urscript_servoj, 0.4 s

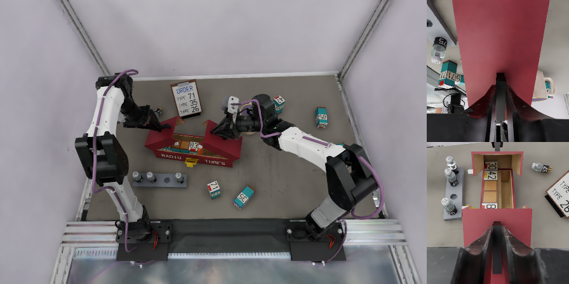R joints 33 92 61 11 -46 -16, 315 34 206, 15 96 -24, 99 -16 -1, 12. L joints 5 109 104 -85 15 -78, 352 260 176, -1 -25 -97, 99 -13 3, 13. Camera -157 10 965, 49 4 -87, 0 -100 -5
servoj([0.5786, 1.6134, 1.0636, 0.1926, -0.7977, -0.2792]) # right
rq_move(221) # right
servoj([0.0960, 1.9082, 1.8089, -1.4909, 0.2609, -1.3548]) # left
rq_move(220) # left

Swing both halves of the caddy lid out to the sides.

servoj([0.3493, 1.3703, 0.9171, -0.0287, -0.9860, -0.4301]) # right
rq_move(239) # right
servoj([0.2918, 2.0665, 2.0305, -1.5968, 0.1793, -1.1743]) # left
rq_move(238) # left
